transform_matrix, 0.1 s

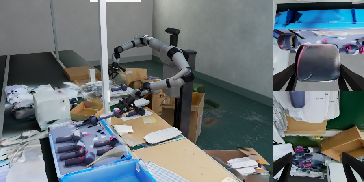R 410 -347 244, 34 3 -94, -11 99 0, 77. L 510 229 168, 77 4 -64, -6 100 0, 58. Camera 928 1691 869, -33 -88 -34, -94 35 0
right matrix: -0.935 -0.107 0.337 0.410 -0.101 0.994 0.033 -0.347 -0.339 -0.003 -0.941 0.244; gripper: 0.077
left matrix: -0.641 -0.056 0.765 0.510 -0.039 0.998 0.040 0.229 -0.766 -0.004 -0.643 0.168; gripper: 0.058

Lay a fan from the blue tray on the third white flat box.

right matrix: -0.935 -0.108 0.337 0.410 -0.103 0.994 0.032 -0.347 -0.339 -0.005 -0.941 0.244; gripper: 0.078
left matrix: -0.650 -0.067 0.757 0.444 -0.046 0.998 0.049 0.258 -0.758 -0.003 -0.652 0.158; gripper: 0.052
